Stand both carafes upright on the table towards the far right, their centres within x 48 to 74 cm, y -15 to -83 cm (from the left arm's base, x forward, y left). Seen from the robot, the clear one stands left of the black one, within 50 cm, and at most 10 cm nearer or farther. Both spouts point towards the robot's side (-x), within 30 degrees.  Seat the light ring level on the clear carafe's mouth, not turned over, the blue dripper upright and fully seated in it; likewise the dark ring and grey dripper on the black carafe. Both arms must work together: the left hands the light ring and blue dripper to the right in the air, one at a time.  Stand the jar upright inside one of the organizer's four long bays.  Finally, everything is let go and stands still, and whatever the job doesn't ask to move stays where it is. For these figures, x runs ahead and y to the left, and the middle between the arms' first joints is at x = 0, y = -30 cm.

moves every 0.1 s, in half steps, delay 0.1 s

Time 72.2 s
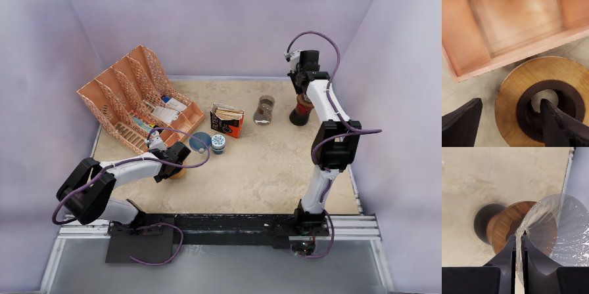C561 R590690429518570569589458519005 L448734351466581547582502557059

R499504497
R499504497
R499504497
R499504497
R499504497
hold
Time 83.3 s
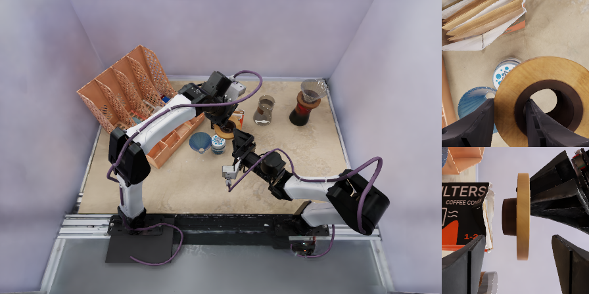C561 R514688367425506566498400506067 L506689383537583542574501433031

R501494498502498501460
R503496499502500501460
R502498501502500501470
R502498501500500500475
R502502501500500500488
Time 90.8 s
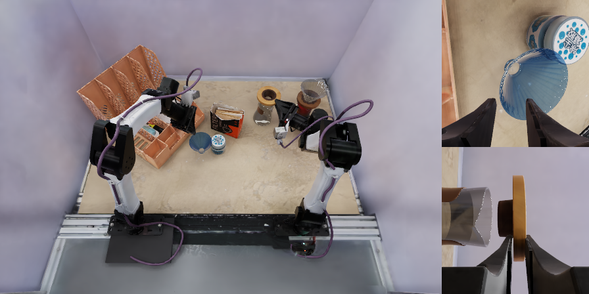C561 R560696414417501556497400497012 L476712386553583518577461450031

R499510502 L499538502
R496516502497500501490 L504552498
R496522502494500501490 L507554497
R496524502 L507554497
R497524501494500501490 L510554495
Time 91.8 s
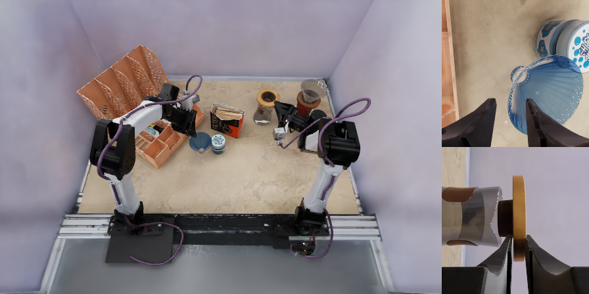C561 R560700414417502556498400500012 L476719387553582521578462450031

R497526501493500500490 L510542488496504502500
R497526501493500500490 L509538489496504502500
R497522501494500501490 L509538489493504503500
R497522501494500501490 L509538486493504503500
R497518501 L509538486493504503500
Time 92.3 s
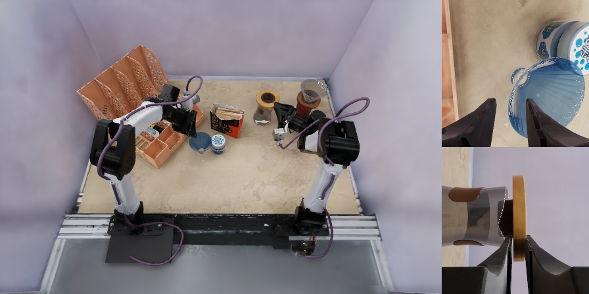C561 R560701414417503556498400501012 L476719387553582522578462450031

R497514501 L507536488493504503500
R496510500 L504532490493502503500
R496510500 L500518496
R497510501
R499508502 L501496503
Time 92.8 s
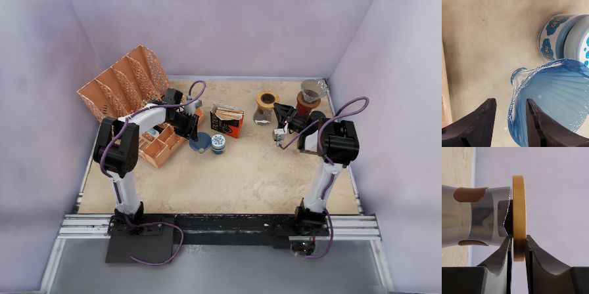C561 R560702414417503556498400502012 L477724385553583518578461450031

R499508502 L501496503
R498508499 L500496500
R498508499 L499496502
R498508499 L500496500
R498508499 L500496500
R498508499 L499496502
R498508499 L500496500
R498508499 L500496500
R498508499 L500496500
R498506499
R498506499
R498506499
R498506499
R498506499
R499506497
R499506497
R499506497
R499506497497500501522 L500496500501500498468
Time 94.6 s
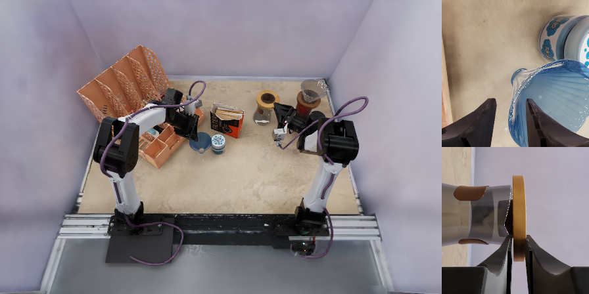C561 R560702415417503556498400501012 L477724385553583518578462450031

R499506497497500501522 L500496500501500498468
R499506497497500501520 L500498500500500500479
R499504497
R501490498
R501484498506500499500
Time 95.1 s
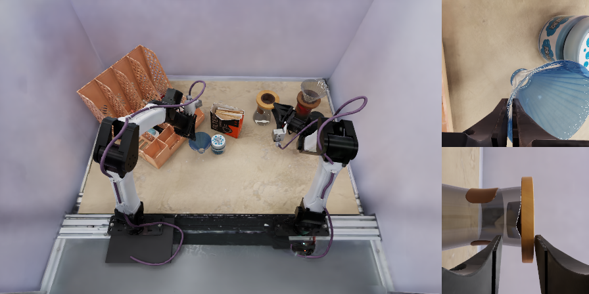C561 R559705414417505556499400506033 L477724385553583518578461451005

R501484498508500498500
R521482482505500496500
R539480465504500493500
R542476456499502494500 L498476496
R539472454494504498500 L495456492
R512470463485508505500 L495428482
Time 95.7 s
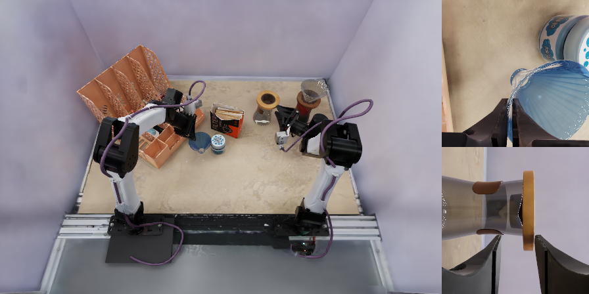C561 R564705410419507558498400509033 L477724385552583518578461451005

R490472467474512512500 L498402480
R478476474463518517500 L511400464507488497496
R473478478458524521500 L523412446504476498496
R484486488466520516500 L523446448499478497496
R488494490466522516500 L531468439494472498496
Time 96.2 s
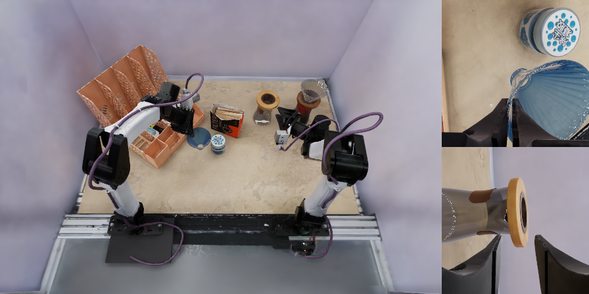C561 R561700404422511562505403523033 L478708380552582524580464452005

R491500492463522517500 L534482443491464499496
R490500489466522516500 L533490445490462501496
R484488485465522518500 L546478461496462500496
R483486482461526520500 L553472479499460497496
R478486479456528522500 L560478498499454497496
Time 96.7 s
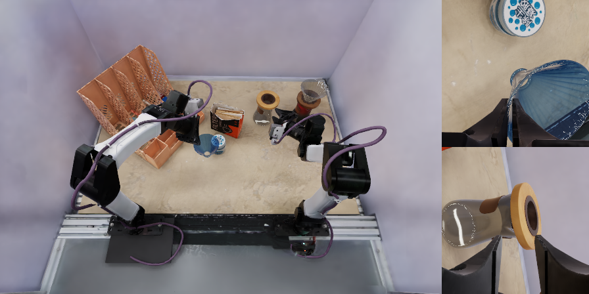C561 R558699402429517568517410540033 L485702368547583529586463466005

R476488478452530524500 L568480512501450498496
R481492478450532523500 L580474531504448498496
R483494482450534523500 L589470550506446494496
R494488491463526517500 L569482551505456496496
R490474496466528516500 L552498545501460498496
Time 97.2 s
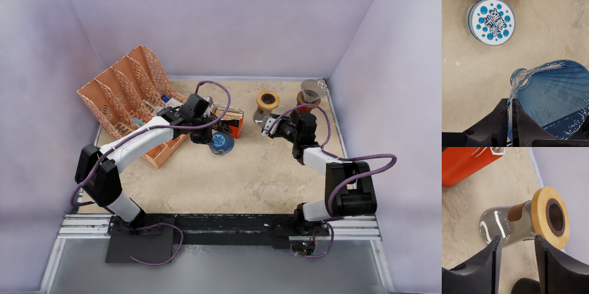C561 R551699396437530572534428560033 L499698366539583539592463486005

R489466495467528519500 L541502540500466500496
R478460491463530521500 L534498536501474498496
R473454487462530523500 L528498527503484499496
R475458487461532525500 L515502517503490499496
R478462486459534524500 L511504516503492499496
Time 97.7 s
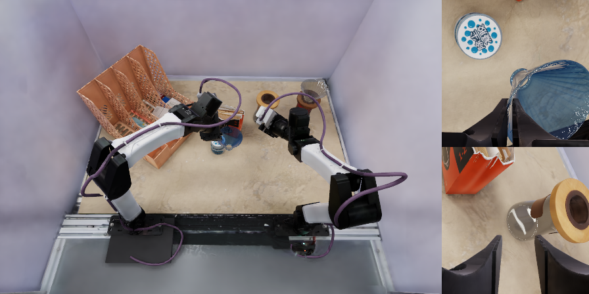C561 R547698392444542571550448570033 L504697370534584543593463499005

R477464483458534525500 L513504517503494499496
R476460482458534525500 L514504516
R474458481458534525500 L512502515
R474460481458534525500 L510500511
R472466480456534524500 L507496507
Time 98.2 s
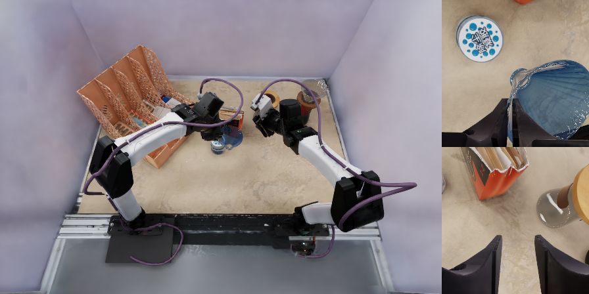C561 R541695388451555568568475569033 L505698371532584544593464502005

R472474480456532524500 L506494506
R471478479454532523500 L506494506
R469476478454532523500 L506494506
R468472480456532524500 L505496503
R466470479456532524500
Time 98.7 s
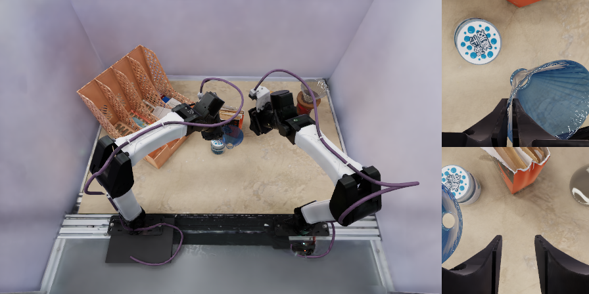C561 R535692383454567559581503559033 L505698372532583545593463502005

R468472480456530524500
R470474481460528522500
R474474486468522520500
R476476485475518517500
R478474491479516515500
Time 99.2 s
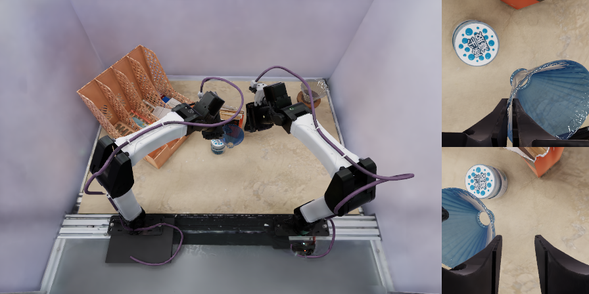C561 R531690379456576549588525540033 L506697372532583545593463502005

R474472493481512514500
R476470497486510515500
R478474498489506514500
R479474499493504512500
R480472502494504513500
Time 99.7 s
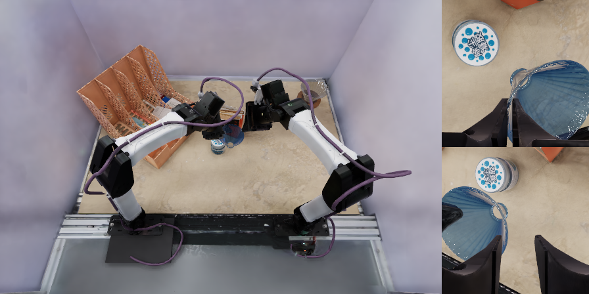C561 R529690376457579543590533528033 L506697372532583545593463501005

R479472503495502511500
R481472504498500511500
R483472508502498508500
R485474509505498508500
R485474509505496508500
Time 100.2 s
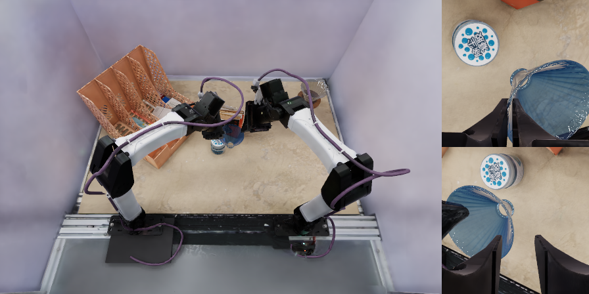C561 R528689375456580540590537523033 L506697372532583545593463501005

R485474509506496506500
R487476509506496506500
R492486505
R496496502
hold
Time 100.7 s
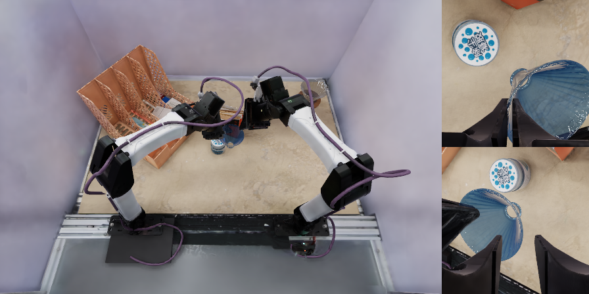C561 R526686376454578541589539525033 L506697372532583545593463501005

hold
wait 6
R494518501505500503500
R488538500510500506500
R483556497508500505500
R479560489
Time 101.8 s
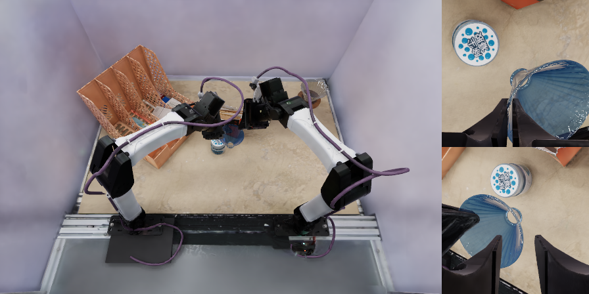C561 R525690377452577542588540526033 L506697372532583545593463501005

R479532496507502504500
R483518501510504504500
R494512501506506502500
R501510498503506499500
R507506497
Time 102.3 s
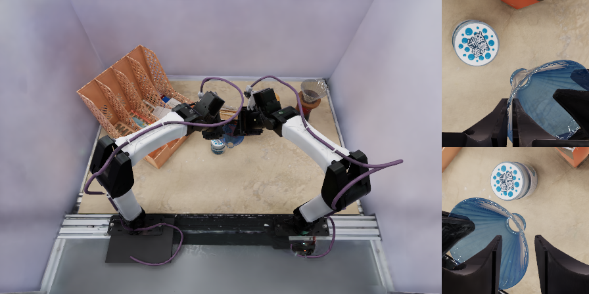C561 R521696376450575543586541529033 L506697372532583545593463501005

R508508495
R507508493
R507508493
R507508493
R507502493
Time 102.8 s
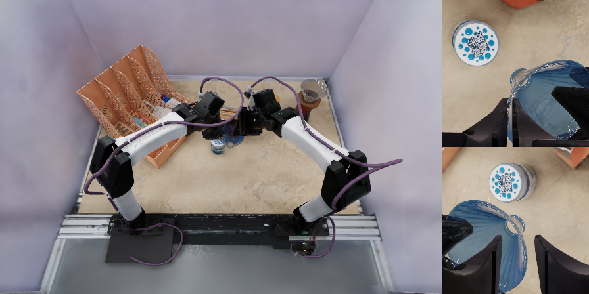C561 R521697376451576543587540528033 L506697372532583545593463501005

R505496496502502501467
R501492498502500501467
R500494500502500501478
R500496500502498501495 L494502501
R498496499502496501495 L494502501
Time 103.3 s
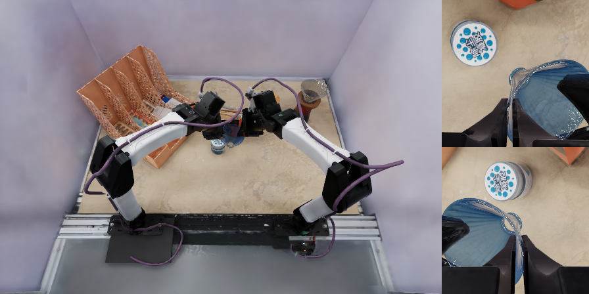C561 R522698376453576545588540526006 L506697372533583546593462502005

R498496499502496501495 L496502500
L496502500
L497502498
L497502498
L497502498
L497502498499502502525
L497502498499502502525
L497502498499500502522
hold
R501504503
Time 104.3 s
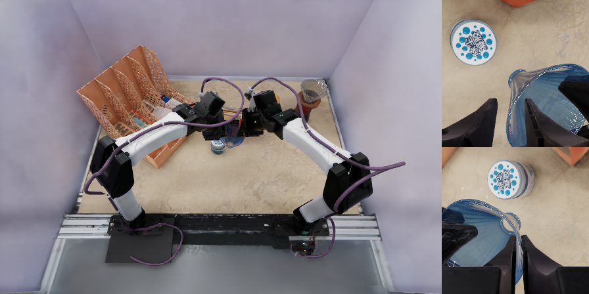C561 R522697375451575544587540529005 L506697372533583545593463500029

R502504504
R502504504
R501504503 L492480497
R501504503 L483460494
R501504503 L467436493
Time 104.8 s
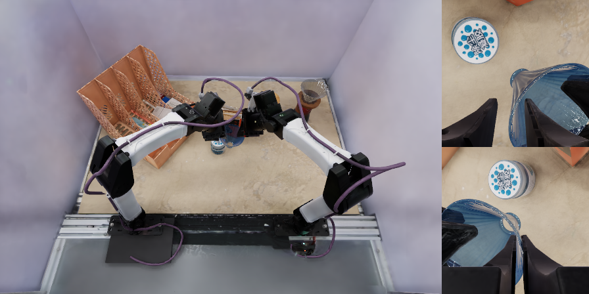C561 R522697375451575544587540529005 L506698371532584544593464501029

R501504503 L453408496
R501504503 L460410503507500493500
R509494513498508499496 L441420507509500494500
R519482522500512500496 L425444509506502494500
R521478523500512500496 L430462510
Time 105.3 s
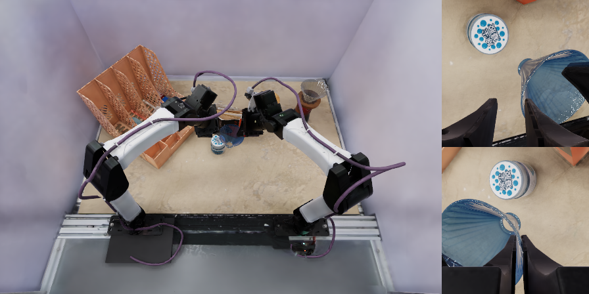C561 R522696375451575544587541528005 L499689371532584544593464502029

R533458538500518500496 L442478509504502500540
R538440548502524501496 L464496501504506505540
R541432552503524499496 L477508495503510507540
R545434552500526500496 L493524500503512514523
R550440548497528498496 L507538504505512518519
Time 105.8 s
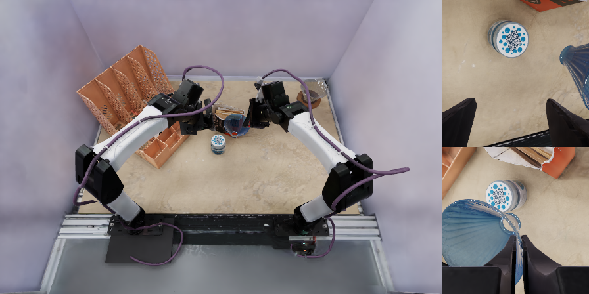C561 R528688383455573552589542518005 L490688373530584545594466501076

R553444548495530497496 L519548507508512521509
R558446551497532498496 L531568510508514529500
R560450555497532498496 L541576514508516531500
R560456555496534500496 L540572518511514531500
R564470560496534500496 L537564524515512529500
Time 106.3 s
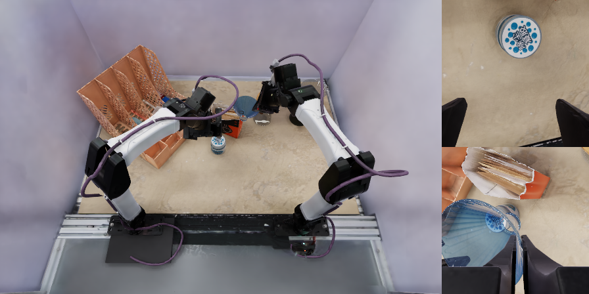C561 R537678393465572560591542502005 L493699371521589541598481492090

R567480562496534500496 L537552528517512525500
R569488560497534498496 L536544530519510522500
R569500563498534499496 L531532529517508518500
R568508564498534499496 L528518530518506513500
R565514565500532500496 L527504529516504508500
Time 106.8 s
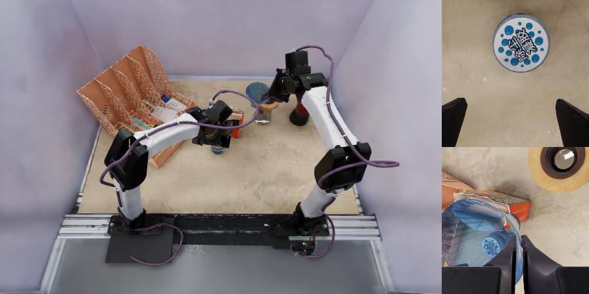C561 R549676405478574564589542482005 L498713371509591541599498484090

R547504553503522499496 L524492529517502503500
R542500550506520499496 L521486527514502500500
R534492547508518498496 L518484523513500499500
R533488552512518500496 L517482522512500496500
R533490552510516499496 L517482522512500496500
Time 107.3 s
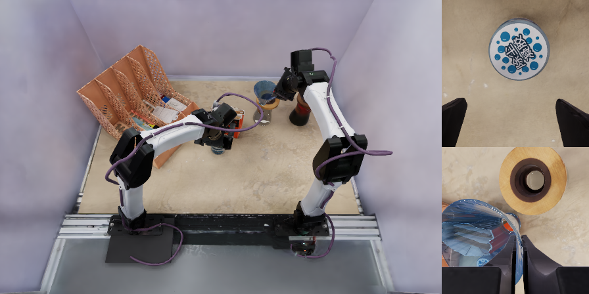C561 R557681412487576564586541469005 L499715372506590543598502482090

R533490545510516499496 L518484521509500496500
R525488539508512498496 L514484519509500496500
R519486533510510499496 L511490512507500497500
R516488531508508498496 L504498505
R517492530508508498496
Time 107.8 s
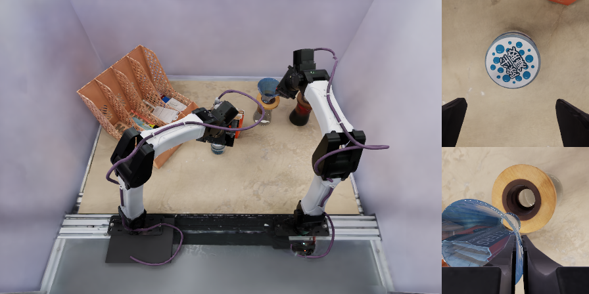C561 R561683416491575565583541463005 L501712375507588548598501482090

R518496528508508498496
R518498528508506498496 L498502496
R514496523508506498496 L498502496
R512500519504504498496 L498502496
R508502514 L498502496
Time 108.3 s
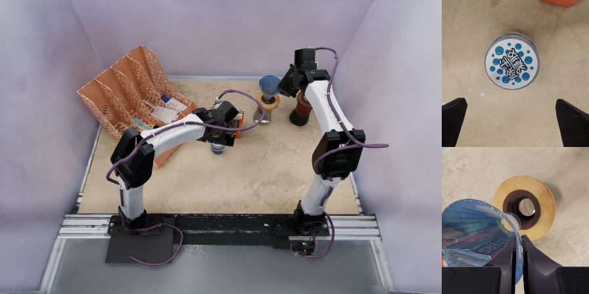C561 R563683419493573567582543462005 L501712376508587548598501482090

R507504511 L498502496
R508502510 L498502496
R508498510
R508496510 L498502496
R506494509 L497502498
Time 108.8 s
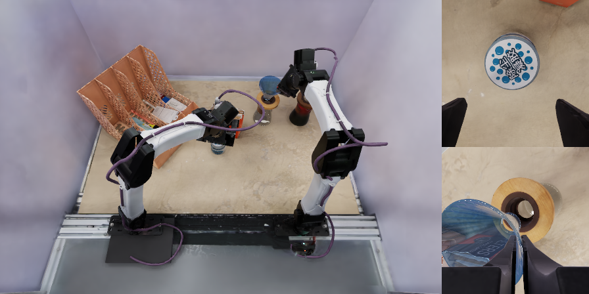C561 R563684419494574567582542461005 L501712376508587548598501482090

R505490508
R501488506
R501490503
R499494502 L499502497
hold
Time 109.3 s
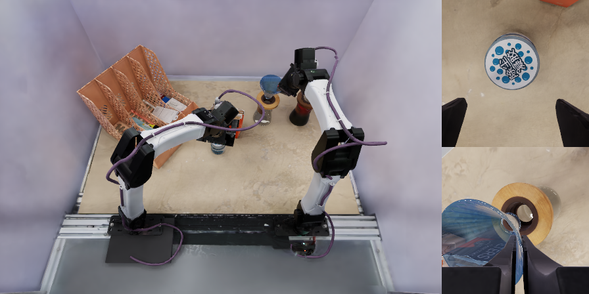C561 R564684420495574567582542461005 L501712376508587548598501482090

hold
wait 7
R502506501499506502496 L499506502
R508510503498512503496 L501510506
R510514504495516504496 L502512508
R508512503495514504496 L501516513
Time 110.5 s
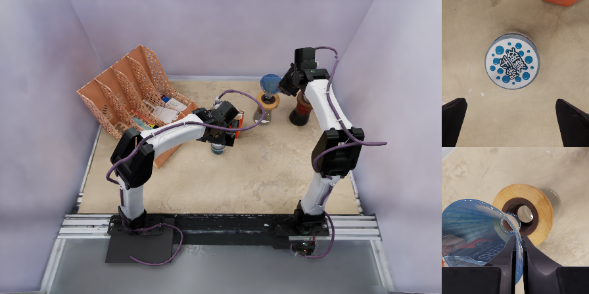C561 R565683421496573568581542460005 L501713375507587548598502482090

R505512503496512502496 L504520517
R503510499496508502496 L504516519
R503514499494506501496 L508516521
R501518498494504501496 L510512525
R501522498493502500496 L512510526
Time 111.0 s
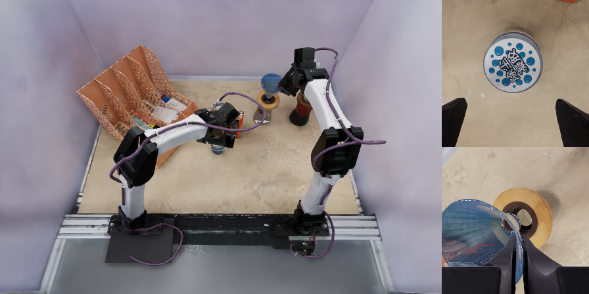C561 R565684421498574568579543456005 L501716375505588546598503482090

R501526498493502500496 L511510528503500495500
R499528497493502500496 L510508533503500495500
R499526497493500500496 L508506531504500493500
R499528497491500499496 L509506534504500493500
R499532497491500499496 L511504535505500492500
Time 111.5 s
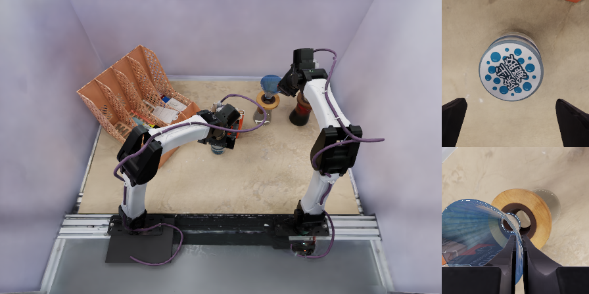C561 R565686422498575566579542455005 L501719376505589545598505481090

R501530498491500499496 L509506534505500492500
R499530497491498499496 L510510533504500493500
R498528496492498497496 L508512531504498493500
R499524494494496498496 L507512530504498493500
R499526494492496497496 L507512530504498493500
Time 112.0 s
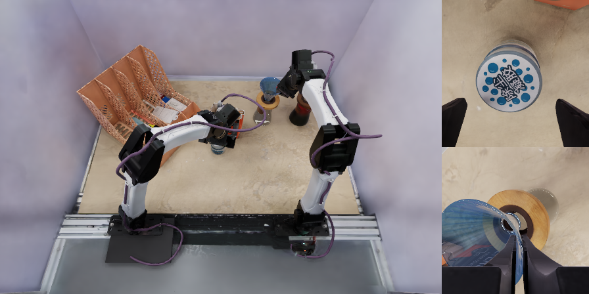C561 R565689422498577564579540454005 L502721378506589546598504481090

R496528495491494499496 L505512529504498493500
R496530495491494499496 L503514528503498495500
R496532495491494499496 L502518527
R494530494491494499496 L502520527
R494526494493494500496 L502518527
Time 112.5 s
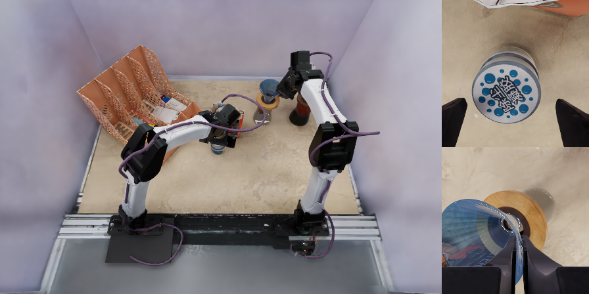C561 R565692423498578563580538454005 L503723380506588546598503481090

R494522494493494500496 L501512524
R494520494494496501496 L502506523
R494518494494496501496 L502504520
R494514494494496501496 L500504519
R494514494494496501496 L500504519
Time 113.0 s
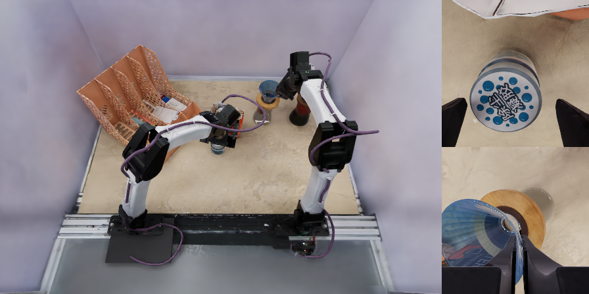C561 R565693423498579562581538455005 L503724380506588546598503481090

R495514492494498501496 L500504519
R497512493 L499504516
R497508493 L501504510
R499506494 L502502504
R499506494
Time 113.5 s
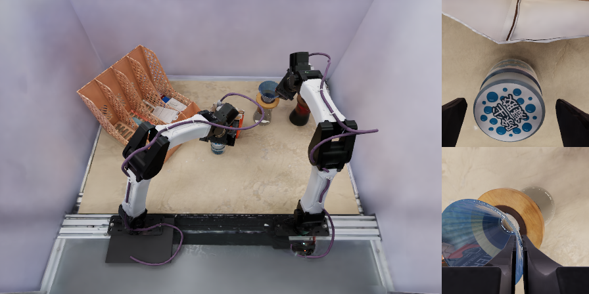C561 R565694423497579561581537455005 L503725383507588547598502482090

R500506493
R499506494
R502506494
R502506494
R502506494
R500506496
R500506496
R500504496
R500504496
R500506496
R500504496
R500504496
R500504496
R500504496
R500504496
R500504496498500499523 L498500499500500500460
R500504496498500499523 L498500499500500500460
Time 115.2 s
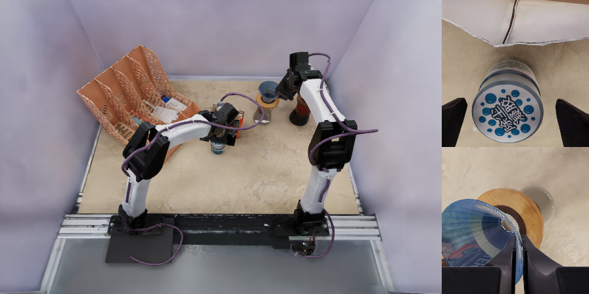C561 R565694422497579561581537455005 L503725383508588548598501482085

R500504496498500499521 L498500499500500500460
L501498498500500500479
R500494507 L501498498500500500479
R501494510 L500498500500500500479
R501494510
R506470502
R514448492
R520426465504500500527 L498476489
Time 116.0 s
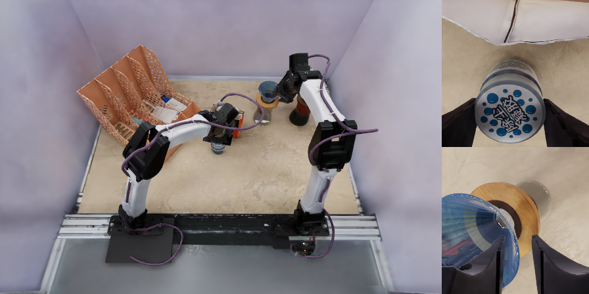C561 R565696421497581558581536454027 L503725383507588547598502482062

R524404440506500502527 L497452479
R524404418509498501520 L481430474500502500490
R517416402512498500500 L464408470500504500490
R511450396506498499500 L459392474504506498490
R506480416 L446390487507508493490
